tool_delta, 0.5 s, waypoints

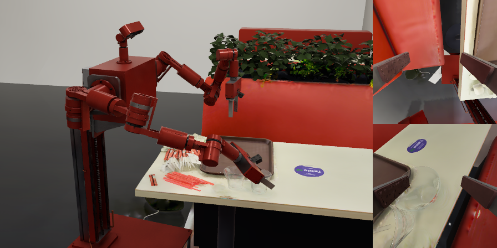R 290 740 1449, 66 65 38, 34 19 -92, 94. L 242 711 2131, 2 100 -3, -35 -2 -94, 94. Camera 818, 0 34 94, 100 0 0

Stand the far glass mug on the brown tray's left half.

R498502505500500500500 L498501502500500500500
